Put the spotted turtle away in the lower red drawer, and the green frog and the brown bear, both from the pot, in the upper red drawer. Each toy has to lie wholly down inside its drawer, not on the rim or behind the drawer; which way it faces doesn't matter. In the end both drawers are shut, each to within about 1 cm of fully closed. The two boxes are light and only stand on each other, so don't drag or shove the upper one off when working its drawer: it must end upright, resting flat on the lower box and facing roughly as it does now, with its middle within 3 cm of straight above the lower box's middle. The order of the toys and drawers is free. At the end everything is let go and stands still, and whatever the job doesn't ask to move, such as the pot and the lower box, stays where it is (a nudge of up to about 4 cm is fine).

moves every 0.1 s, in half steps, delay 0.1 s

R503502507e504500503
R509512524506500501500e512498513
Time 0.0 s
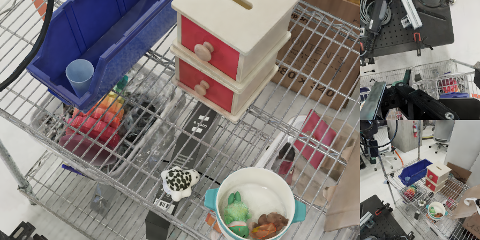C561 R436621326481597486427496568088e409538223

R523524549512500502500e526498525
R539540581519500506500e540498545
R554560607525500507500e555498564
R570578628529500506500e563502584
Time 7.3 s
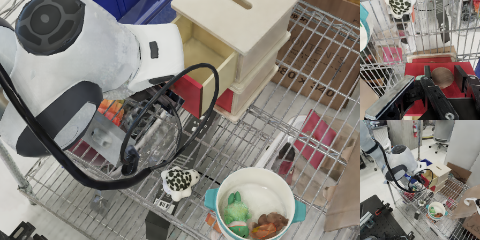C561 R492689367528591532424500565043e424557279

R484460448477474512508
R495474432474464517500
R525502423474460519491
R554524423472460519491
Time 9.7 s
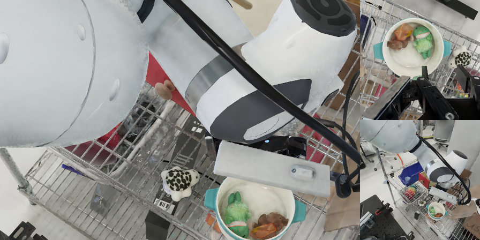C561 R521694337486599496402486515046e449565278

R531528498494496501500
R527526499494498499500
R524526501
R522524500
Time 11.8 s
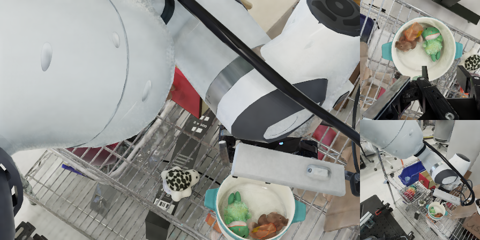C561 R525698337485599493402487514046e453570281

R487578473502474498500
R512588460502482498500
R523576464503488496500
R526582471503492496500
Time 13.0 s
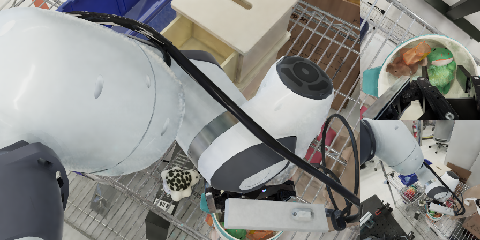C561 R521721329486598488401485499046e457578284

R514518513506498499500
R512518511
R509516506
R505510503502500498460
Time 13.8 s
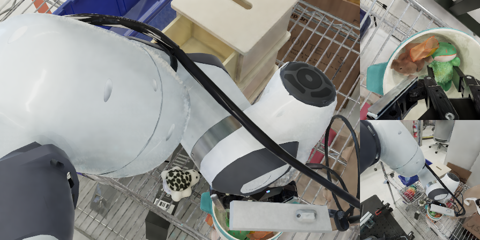C561 R523723331486599491401486497032e458580285

R496496497500500500468
R500450498501510494468
R504404499505520487490
R502360502508530481490
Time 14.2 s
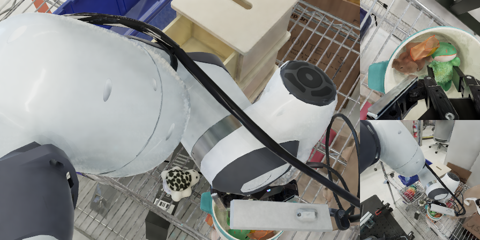C561 R524722331488599492401487498032e457579284

R491330502508536479490
R471322511508538479490
R458326516508540479490
R448338524508540481490
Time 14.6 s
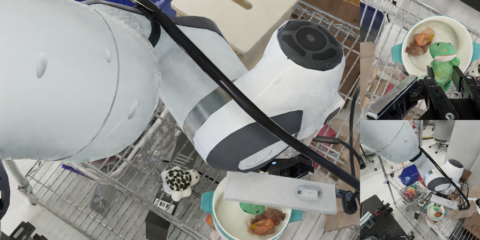C561 R527701336497600499401497514032e450567280

R443350531508540481490
R441360539510538480490
R440368547510538480490
R435382559513538478490
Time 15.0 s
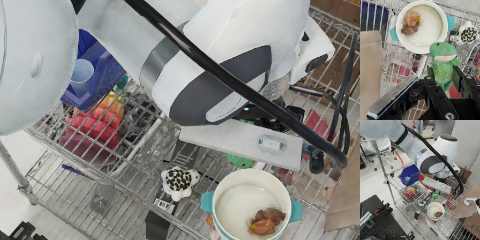C561 R521678345507600505405505532032e438556273

R433392568514538478490
R439426571514536478490
R446456569514534482490
R455480562513532484490
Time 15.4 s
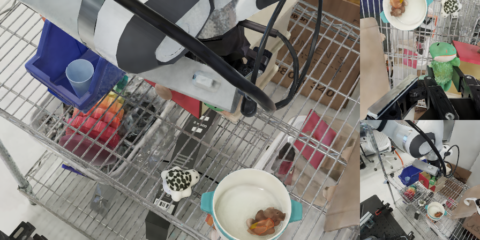C561 R514663357517598510412511546031e431551268

R472494539509526487490
R483502533507522487490
R492508529506520489490
R494510529506518489490
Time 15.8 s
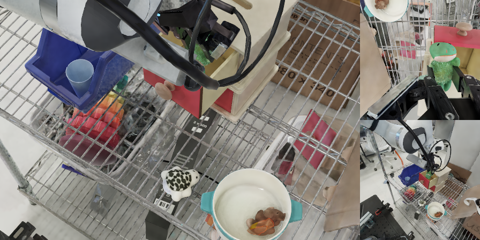C561 R506660368524596515420511558031e426551270

R497510528504516491490
R497508526502512490490
R500504522502510490490
R502502519502510490490
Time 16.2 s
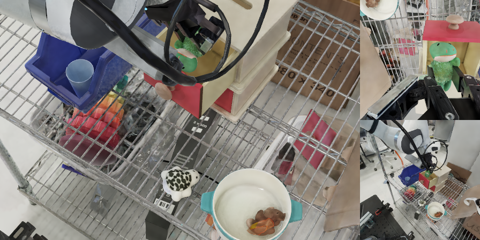C561 R504662373527595517423511563031e425552273

R503502517502510492490
R503500517500510492490
R503500517500510492490
R504500513500508492490
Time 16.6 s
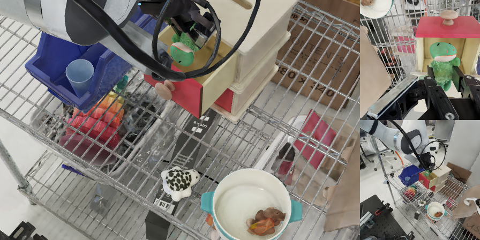C561 R503662375529594518425510566031e424553274

R505500507500506492490
R508500502499504494490
R509498498497504493490
R509498498497504495490
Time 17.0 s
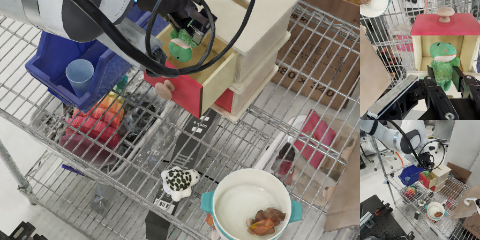C561 R503663377530594518427511567031e423554276

R509496498497504495490
R504498499
hold
hold
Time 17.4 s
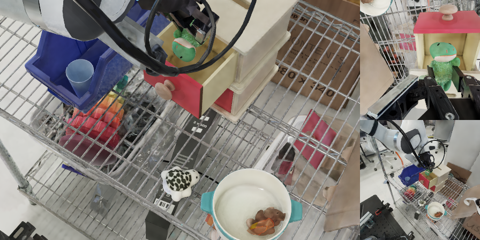C561 R504662377532593517428512568031e423554276

hold
hold
hold
hold
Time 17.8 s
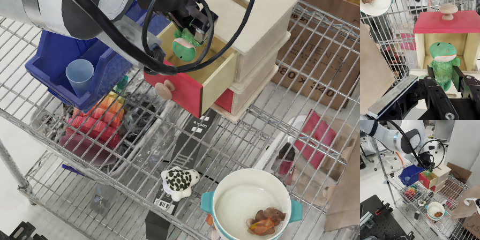C561 R504662377533593517428513568031e422555276

hold
hold
hold
R500530498
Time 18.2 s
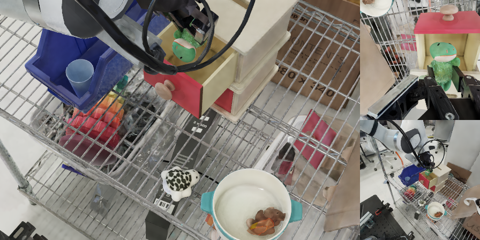C561 R504663377533593516428513568031e422555277

R500560498
R502588498
R502580502
R504584503
R506584501506500501490
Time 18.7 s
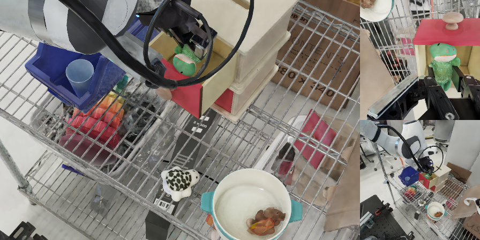C561 R504670376533593514428516568031e422558280

R504576501508500502490
R504568499508498502490
R502546500507498504490
R500524500505498503490
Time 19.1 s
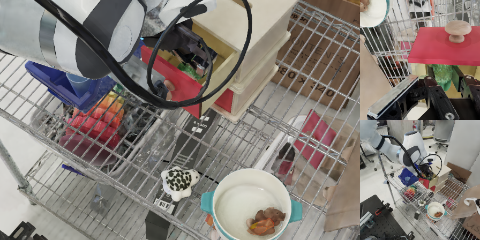C561 R505681375534593514429516568031e423562285

R500508502505498503490
R497502504507498504490
R497500505507498504490
R497500505507498504490
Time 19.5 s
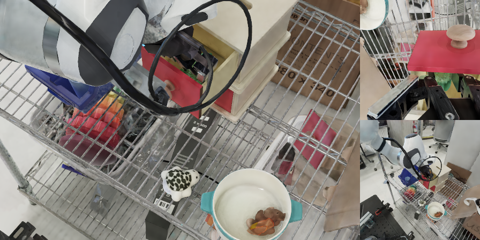C561 R505684375534593514429516569031e424564286

R498502502505496503514
R498502498504496503514
R494502501502498500514
R487500504500500500509
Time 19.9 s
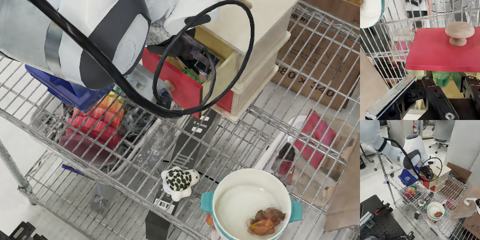C561 R506685376533593516428513568036e425564286

R485454503498500502500
R487410502495500503500
R505376485491500504500
R523358466487498506500
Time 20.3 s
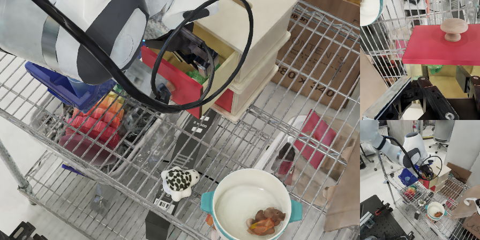C561 R505680377532593517428512568045e425562284

R542394441487498506500
R556440423485498505500
R561480418485498503500
R560516414483498503500
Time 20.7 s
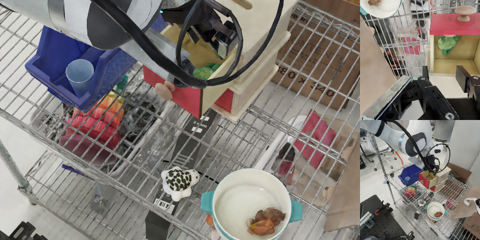C561 R511665371529595515427512567045e426555277

R554532415483498505500
R547538418482498507500
R542544423482498509500
R539552428482498511500
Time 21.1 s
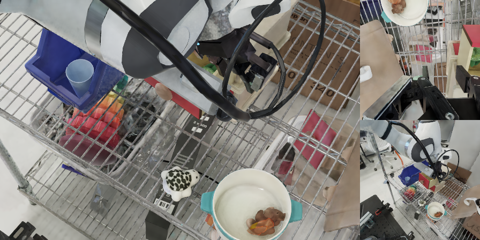C561 R520668359527596509425515565045e430555275

R536558434482500511500
R533566437484500509500
R530572439484500509500
R530574443484500509500
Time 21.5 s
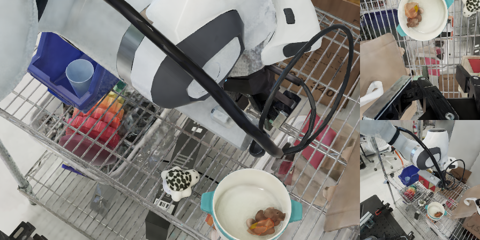C561 R526676348522598502424516563045e434557276

R527578444484500509500
R525580448484500509500
R521578453486500507500
R516560469489500506500
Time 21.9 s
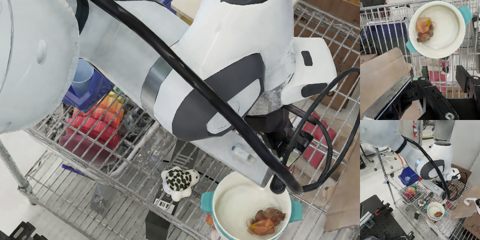C561 R530687339518598496423516562045e439560279

R517550477491500504500
R517542485493500503500
R519538487
R518534489496500501500
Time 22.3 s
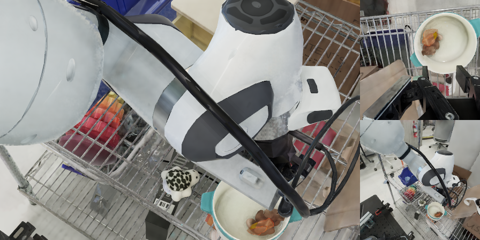C561 R531695334515599492422516561045e442564281

R520532492
R519526496
R517524497496500499500
R516522499
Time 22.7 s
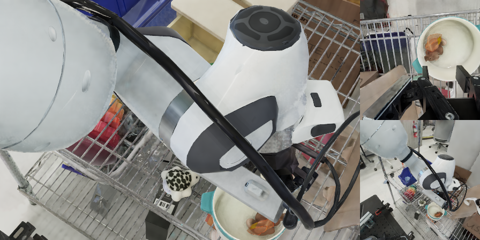C561 R531698331513599492422516560045e443565282

R516522499
R516522499
R516518501
R514512503
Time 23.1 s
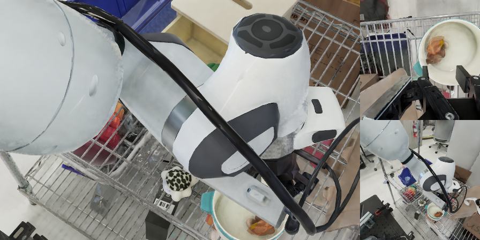C561 R532701330513599491421516560045e444566282

R513508505
R513506507
R513506507
R513506507
